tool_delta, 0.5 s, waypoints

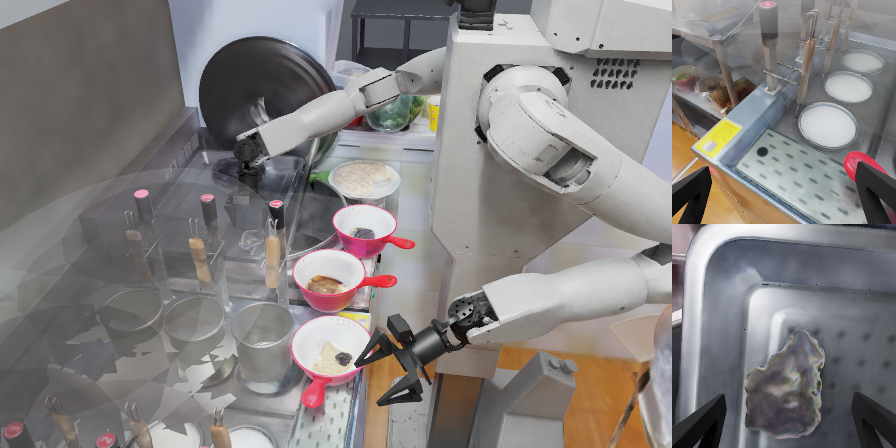R -243 863 1256, -2 94 -34, -100 0 5, 79. L 64 790 651, -85 38 -36, -39 0 92, 89. Camera 982, 0 56 83, 100 0 0

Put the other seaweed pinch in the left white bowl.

R474504547500500500499 L500500500500500500499
